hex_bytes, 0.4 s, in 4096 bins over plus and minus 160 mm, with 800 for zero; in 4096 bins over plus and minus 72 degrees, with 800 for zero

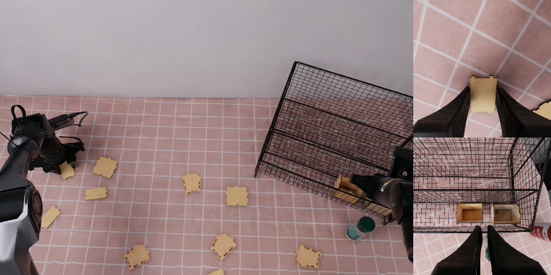R 373 753 279, 17 90 41, 93 0 -38, 9. L -381 927 402, 0 100 0, 91 0 41, 32. Camera 939, 0 88 47, 100 -1 0

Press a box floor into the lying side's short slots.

800800800800800800EAF7E97F570B8047F2800C6F
